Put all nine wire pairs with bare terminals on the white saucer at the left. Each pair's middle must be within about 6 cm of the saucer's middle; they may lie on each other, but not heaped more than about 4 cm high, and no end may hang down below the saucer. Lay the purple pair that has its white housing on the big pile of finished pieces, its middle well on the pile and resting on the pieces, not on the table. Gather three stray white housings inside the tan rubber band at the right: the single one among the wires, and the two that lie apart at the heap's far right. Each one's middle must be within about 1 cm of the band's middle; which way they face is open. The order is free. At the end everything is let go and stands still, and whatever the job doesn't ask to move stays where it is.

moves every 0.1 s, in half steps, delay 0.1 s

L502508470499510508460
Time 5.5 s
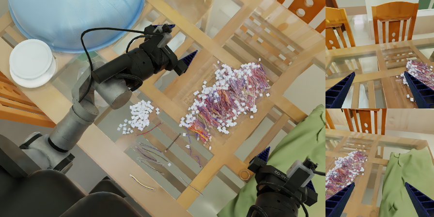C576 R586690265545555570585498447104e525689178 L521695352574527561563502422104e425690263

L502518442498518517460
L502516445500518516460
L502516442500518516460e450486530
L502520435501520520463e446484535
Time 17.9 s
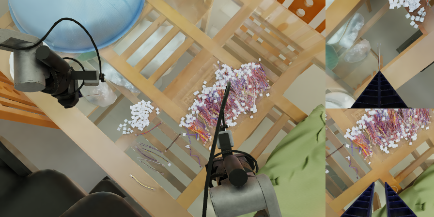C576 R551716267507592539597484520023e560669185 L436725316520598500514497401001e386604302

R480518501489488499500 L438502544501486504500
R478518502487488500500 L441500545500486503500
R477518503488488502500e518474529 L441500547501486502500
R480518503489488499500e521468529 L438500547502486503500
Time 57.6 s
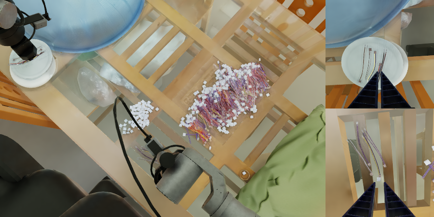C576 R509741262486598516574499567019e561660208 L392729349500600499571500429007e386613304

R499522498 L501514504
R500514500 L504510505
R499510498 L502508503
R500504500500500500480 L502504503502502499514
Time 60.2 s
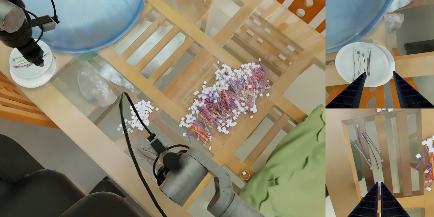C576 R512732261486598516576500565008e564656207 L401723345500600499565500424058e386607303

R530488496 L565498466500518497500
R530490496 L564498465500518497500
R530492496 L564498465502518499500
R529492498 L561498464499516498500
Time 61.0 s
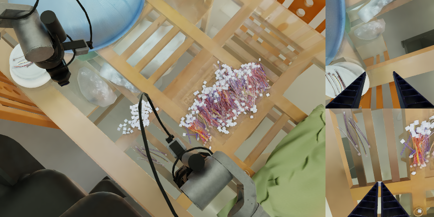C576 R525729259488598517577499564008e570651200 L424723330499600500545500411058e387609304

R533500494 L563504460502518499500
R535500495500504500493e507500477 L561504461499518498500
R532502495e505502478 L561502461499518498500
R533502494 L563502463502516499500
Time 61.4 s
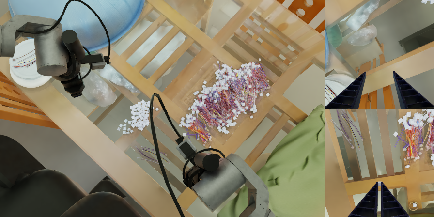C576 R531728259488598517577499563008e573649196 L435724322499600499534500406058e389615307

R533502494 L561504461500516497500
R532502495 L560504463500518497500
R535504495 L560504460500518500500
R533504494 L557504460500516500500e527560512
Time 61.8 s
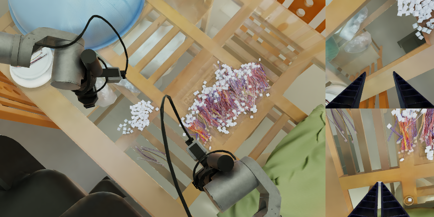C576 R538728258488598517577499563008e574648192 L447725314500600500523500403058e393623310

R533504494498504501493 L557506460500518497500e530560509
R532504495 L559506458499518498500
R533504497 L556506461500516500500
R533506494 L557506462502516499500
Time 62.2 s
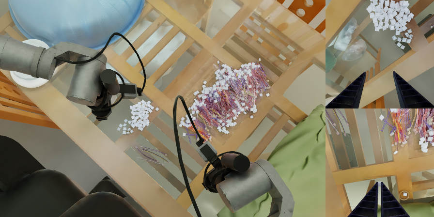C576 R545728257487598516578499562008e576646189 L458727306500600499511499401058e401635312

R536506494 L556508458500518500500
R533506494 L554506459499516498500
R532506495500504500493 L553508460502516499500
R533508494 L554510459502516499500
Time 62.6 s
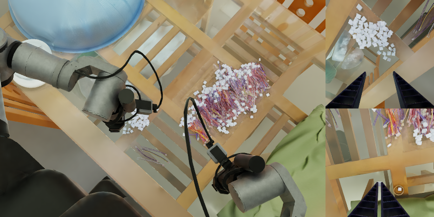C576 R552729256488598517578499562008e576644187 L469728297500600499500499400058e411644314

R533508494 L553508458500516500500
R533510494 L551510462500516500500
R535510495e499508486 L553512458500518500500
R533510494e497508487 L550510460500516500500
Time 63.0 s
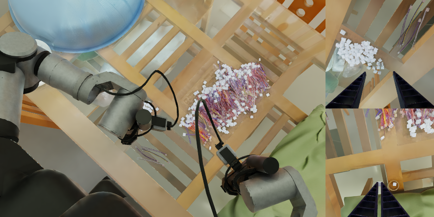C576 R558730255488598517579499562008e577644184 L480731288500600499488499401058e424652313

R531512494 L549512459502516499500
R531512494500504500493 L546514458503516500500
R529512495 L542514459501514502500
R518508496 L528508478500508500500e542496498
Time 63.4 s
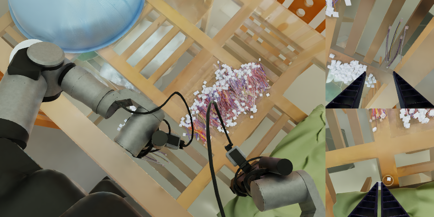C576 R565732254488598517580499561008e577644183 L489733279500600499477499403058e436657310

R519516495 L516510482502506499500e531490501
R522522495 L513512482503506500500
R523524494 L513514474500506500500
R515520496 L512510483500506500500
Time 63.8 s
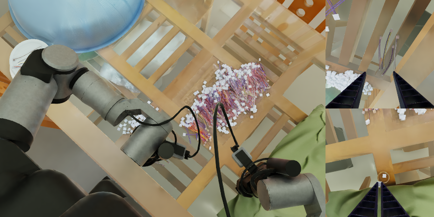C576 R569734254489598517580499560008e577645182 L492736274500600499472499404058e442658309

R512518496 L507508487
R508514497 L507506489
R505514496 L507506489502502499500e517490502
R505514496 L507506489e517488502
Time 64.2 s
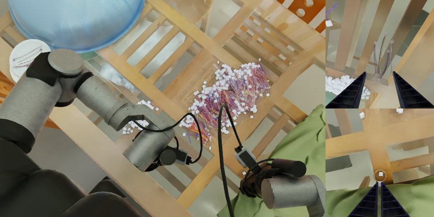C576 R572737253489598517580499560008e576646182 L493737271500600499470499405058e445659307

R505514496 L508504491502504499500
R508512497 L508504491
R503510498 L506502495
R499506498 L504500499
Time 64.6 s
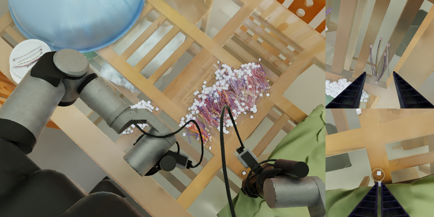C576 R574738253489598517580499560008e576646182 L494738269500600500469500405058e447658307

R496504498 L504500502
R496504498
R496504498
R496504498
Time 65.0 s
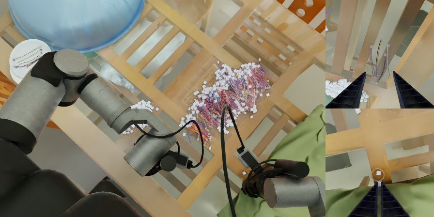C576 R574739253488598517580499560008e576646182 L494738269500600500469500405058e447658307

R497504500
hold
hold
hold
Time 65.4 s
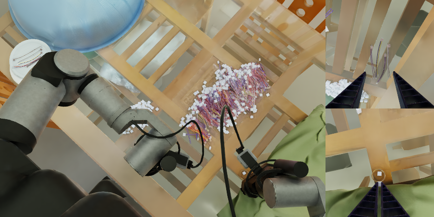C576 R574739253488598517580499560008e576647182 L495738269500600500469500405058e447658307

hold
hold
hold
hold
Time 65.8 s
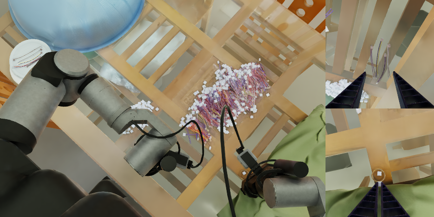C576 R574739253488598517580499560008e576647182 L495738269500600500469500405058e447658307

hold
hold
hold
hold
R502508499 L503516498
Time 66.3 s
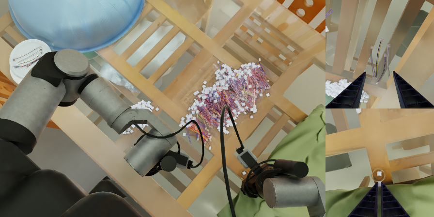C576 R574739253488598517580499560008e576647182 L495738269500600500469500405058e447658307

R502518499 L508530497
R502520499 L500530497
R498518501 L497522500
R498512504 L496516498
